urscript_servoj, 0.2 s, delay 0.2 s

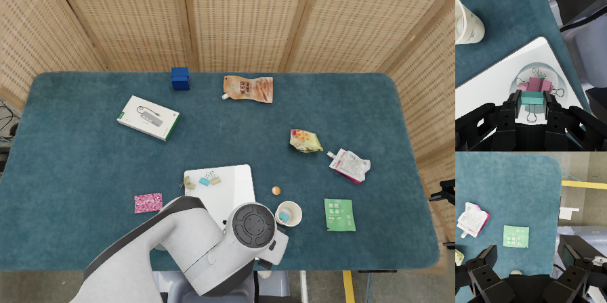R joints -27 -31 -10 -146 -5 115 7, 299 -485 302, 0 0 -100, -100 -8 0, 85. L joints -31 -3 -21 -153 -3 150 20, 264 -77 109, 0 -1 -100, -91 41 0, 29. Camera 218 -25 869, 36 -1 -93, 3 -100 2
servoj([-0.4795, -0.5368, -0.1755, -2.5447, -0.0958, 2.0091, 0.1179]) # right
rq_move(0) # right
servoj([-0.5394, -0.0581, -0.3595, -2.6673, -0.0451, 2.6209, 0.3505]) # left
rq_move(169) # left

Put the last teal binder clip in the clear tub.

servoj([-0.5251, 0.0473, -0.3557, -2.6935, 0.0346, 2.7384, 0.2945]) # left
rq_move(254) # left
